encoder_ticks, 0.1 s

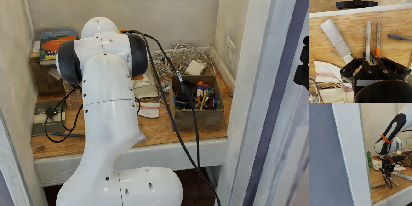R joints 7 46 -1 -94 0 132 6, 646 79 13, -13 0 -99, -1 100 0, 25. Camera -445 -40 961, 78 -5 -62, -7 -100 0
2131,2571,2039,983,2051,3553,2122,25

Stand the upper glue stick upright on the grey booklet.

2132,2553,2040,979,2051,3541,2123,31
